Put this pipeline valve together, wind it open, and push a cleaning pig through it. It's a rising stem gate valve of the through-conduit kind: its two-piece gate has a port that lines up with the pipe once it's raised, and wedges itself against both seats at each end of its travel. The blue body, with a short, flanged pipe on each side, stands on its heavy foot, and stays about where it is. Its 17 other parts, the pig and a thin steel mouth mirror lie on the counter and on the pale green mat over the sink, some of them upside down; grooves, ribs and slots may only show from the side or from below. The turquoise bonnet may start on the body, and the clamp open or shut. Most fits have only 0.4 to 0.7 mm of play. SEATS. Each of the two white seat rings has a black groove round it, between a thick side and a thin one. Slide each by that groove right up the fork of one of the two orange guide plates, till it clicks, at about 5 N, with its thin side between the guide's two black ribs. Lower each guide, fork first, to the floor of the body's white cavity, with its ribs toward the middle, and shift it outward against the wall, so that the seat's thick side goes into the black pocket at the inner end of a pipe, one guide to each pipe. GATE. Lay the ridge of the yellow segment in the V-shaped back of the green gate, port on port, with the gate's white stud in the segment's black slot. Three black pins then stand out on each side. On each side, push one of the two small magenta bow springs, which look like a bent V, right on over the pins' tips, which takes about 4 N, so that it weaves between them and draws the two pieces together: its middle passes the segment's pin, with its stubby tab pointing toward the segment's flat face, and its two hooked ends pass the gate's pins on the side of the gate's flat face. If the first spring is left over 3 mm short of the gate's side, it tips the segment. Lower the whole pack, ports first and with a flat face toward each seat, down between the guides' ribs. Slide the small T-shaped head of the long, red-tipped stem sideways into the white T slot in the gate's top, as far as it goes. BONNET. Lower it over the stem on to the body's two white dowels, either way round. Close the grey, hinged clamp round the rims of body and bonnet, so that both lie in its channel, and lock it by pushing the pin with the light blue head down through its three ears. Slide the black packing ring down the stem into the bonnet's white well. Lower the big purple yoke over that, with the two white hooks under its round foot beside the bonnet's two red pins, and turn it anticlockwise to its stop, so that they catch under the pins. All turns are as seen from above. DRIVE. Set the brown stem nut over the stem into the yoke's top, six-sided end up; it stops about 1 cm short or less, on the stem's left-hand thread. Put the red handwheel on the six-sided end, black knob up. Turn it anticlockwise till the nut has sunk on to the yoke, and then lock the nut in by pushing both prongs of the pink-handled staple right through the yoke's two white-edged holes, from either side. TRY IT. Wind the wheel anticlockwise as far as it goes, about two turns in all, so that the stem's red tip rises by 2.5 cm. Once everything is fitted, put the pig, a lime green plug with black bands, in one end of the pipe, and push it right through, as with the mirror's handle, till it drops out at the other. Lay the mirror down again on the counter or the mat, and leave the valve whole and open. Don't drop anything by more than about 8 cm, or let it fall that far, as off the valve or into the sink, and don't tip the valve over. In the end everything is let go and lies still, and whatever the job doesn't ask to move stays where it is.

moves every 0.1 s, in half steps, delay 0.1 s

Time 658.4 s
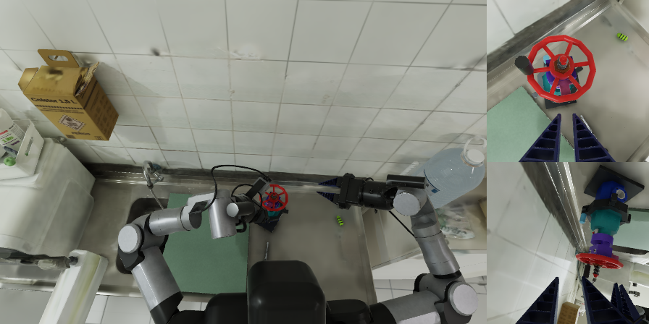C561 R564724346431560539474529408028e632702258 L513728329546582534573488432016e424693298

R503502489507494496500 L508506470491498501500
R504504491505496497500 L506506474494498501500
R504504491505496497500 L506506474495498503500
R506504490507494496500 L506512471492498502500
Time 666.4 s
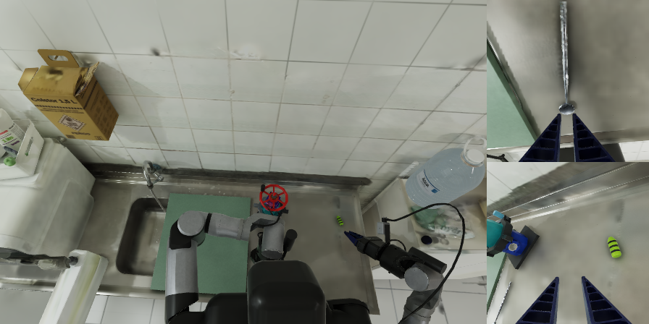C561 R598765317453554570583553516028e611747215 L516784286496599484598500481016e456707306

R510524506506496483500
R510528506508496482500
R507524505507498484500
R507524505505498485500
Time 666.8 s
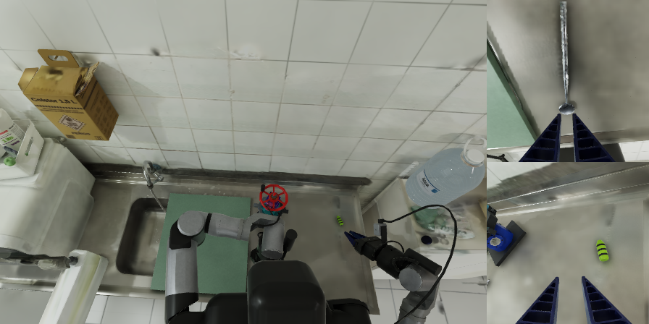C561 R600770318458556572589541520028e609749214 L516784286496599484598500481016e456707306

R508526509506496483500
R508528509505498481500
R507524508504498484500
R505522509503496485500
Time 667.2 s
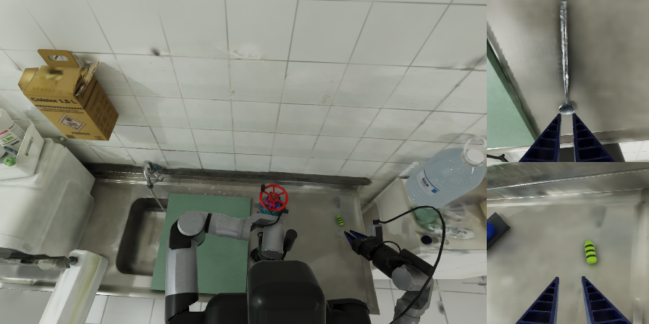C561 R602774320464558573593528524028e607750213 L516784286496599484598500481016e456707306

R506522510503498485500
R503518512504498486500
R501516509503498489500
R502514508501498490500
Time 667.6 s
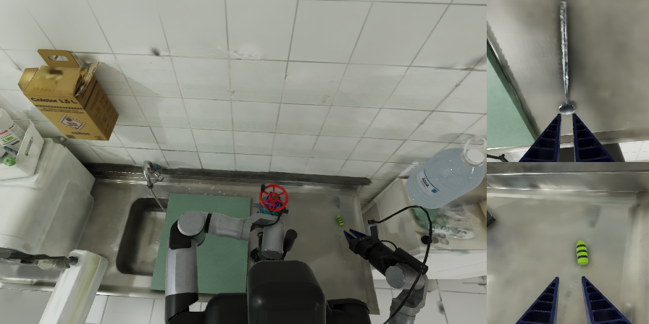C561 R603779322469560574595518525028e606751213 L516784286496599484598500481016e456707306

R502512508502498492500
R501508506503498494500
R501508506501498495500
R501510506500498493500
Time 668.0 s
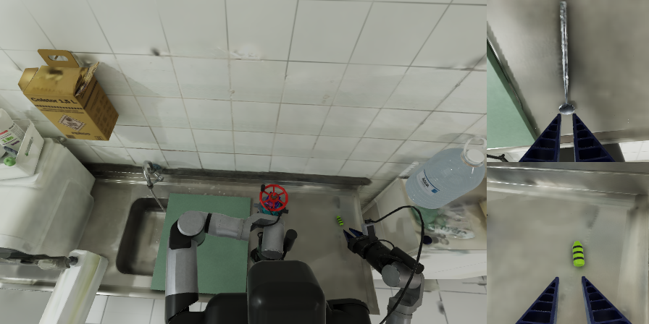C561 R604780324471561574595513527028e605752214 L516784286496599484598500481016e456707306

R501510506500498493500
R501508506
R501506506500500496500
R503508505499500494500
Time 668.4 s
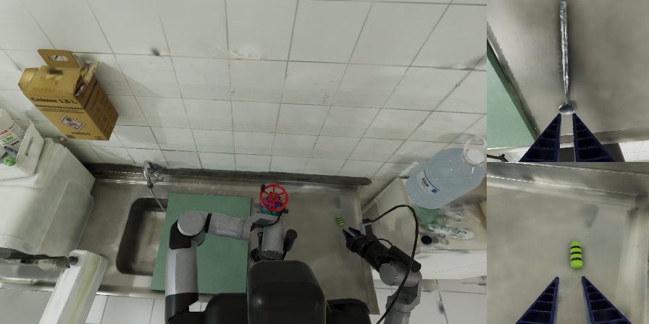C561 R604782325473562574596509527028e605752214 L516784286496599484598500481016e456707306

R500506504501498495500
R500504504
R500506504500500496500
R502508503
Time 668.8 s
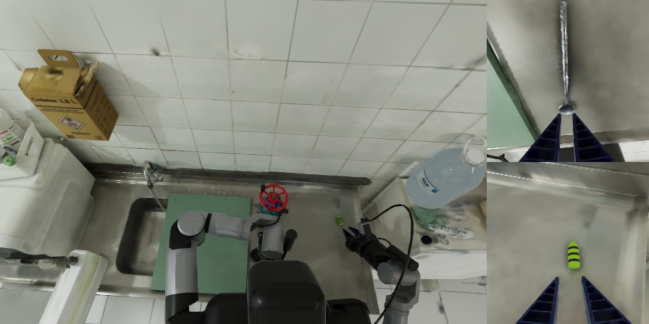C561 R605784326475563574596505528028e605752215 L516784286496599484598500481016e456707306

R499506505500498496500
R502506503501498495500
R500506504501500495500
R502508503
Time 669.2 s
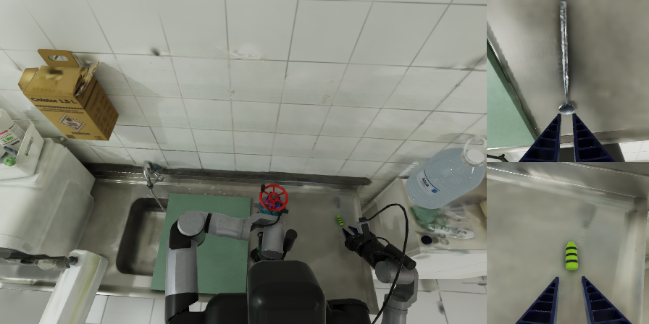C561 R605785327477563574596502528028e605752215 L516784286496599484598500481016e456707306

R499506503500498496500
R501504502
hold
hold
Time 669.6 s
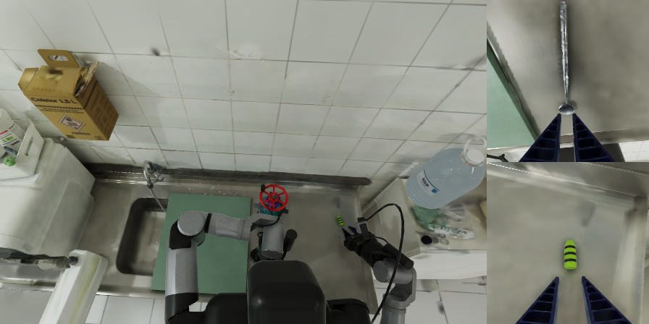C561 R605785327477564574596501529028e604753216 L516784286496599484598500481016e456707306

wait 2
R497510511
R495518519
R494518517
R495514515
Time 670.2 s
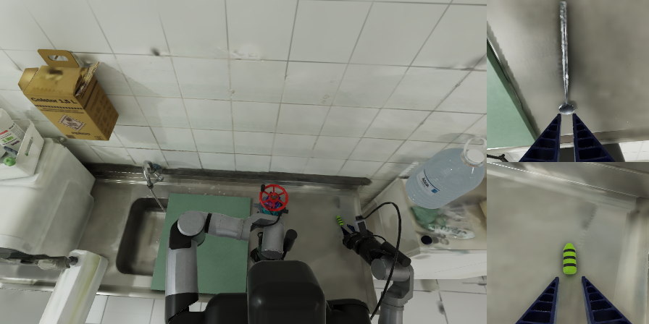C561 R604788330477564574596500529028e604754217 L516784286496599484598500481016e456707306

R496512514
R497510511
R498508508
R498506504
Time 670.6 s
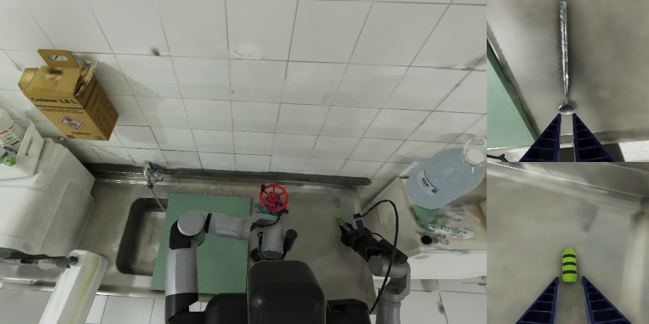C561 R604790332477564574596500529028e604755220 L516784286496599484598500481016e456707306

R496506505
R497508506
R496508509
R498506504
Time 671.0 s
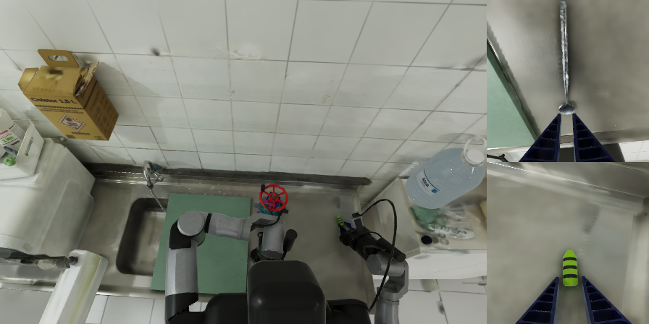C561 R603791333477564574596500529028e604755220 L516784286496599484598500481016e456707306

hold
R500502500499502503483
R500502500498502501483
R500500500500500500490
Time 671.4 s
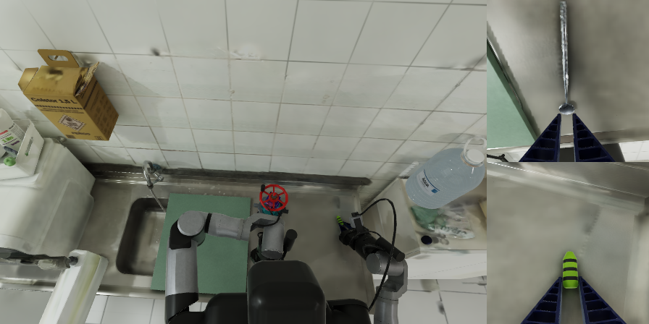C561 R603791334478564574596500529017e604755221 L516784286496599484598500481016e456707306

R499500498500500500495
R499500498501500502495
R500500500500500500495
R502500499500500500505
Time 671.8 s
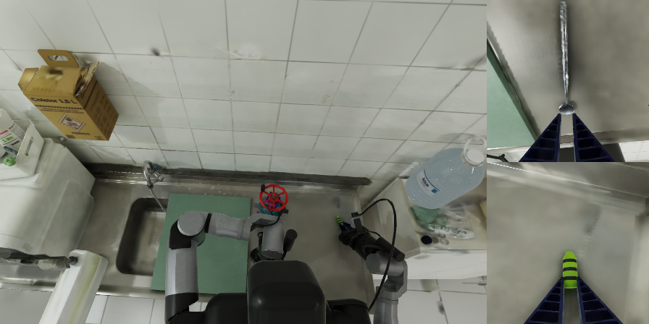C561 R603791334477563574596501529017e604755221 L516784286496599484598500481016e456707306

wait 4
R502488499
R503476501
R496462500498498501500
R487454501496496505500
